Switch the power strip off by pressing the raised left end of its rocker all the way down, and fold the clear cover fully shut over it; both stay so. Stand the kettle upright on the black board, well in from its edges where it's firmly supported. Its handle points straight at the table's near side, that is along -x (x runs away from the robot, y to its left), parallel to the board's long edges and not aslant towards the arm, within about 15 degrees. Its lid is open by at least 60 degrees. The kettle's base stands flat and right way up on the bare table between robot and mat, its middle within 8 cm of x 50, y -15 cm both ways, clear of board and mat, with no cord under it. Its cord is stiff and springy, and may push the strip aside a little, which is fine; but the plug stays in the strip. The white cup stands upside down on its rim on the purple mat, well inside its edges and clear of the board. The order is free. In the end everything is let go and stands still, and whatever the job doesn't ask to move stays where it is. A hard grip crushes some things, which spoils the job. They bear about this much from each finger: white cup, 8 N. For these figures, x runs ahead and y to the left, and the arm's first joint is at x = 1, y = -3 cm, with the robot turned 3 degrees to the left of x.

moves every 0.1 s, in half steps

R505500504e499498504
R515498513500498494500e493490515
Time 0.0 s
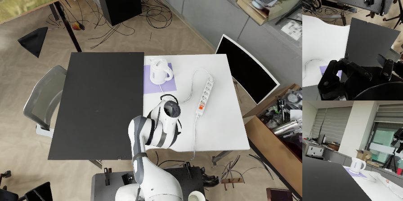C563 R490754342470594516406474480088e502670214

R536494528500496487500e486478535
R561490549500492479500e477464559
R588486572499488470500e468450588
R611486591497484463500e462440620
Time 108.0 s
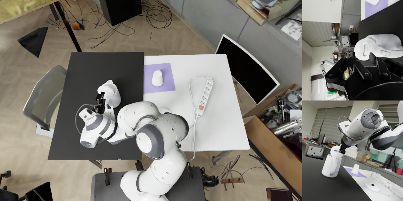C563 R425773398506533594498595467050e508675306

hold
hold
hold
hold
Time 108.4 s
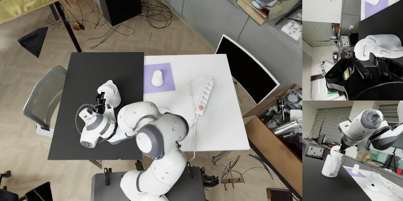C563 R425774398506533594498595467050e508675306

done
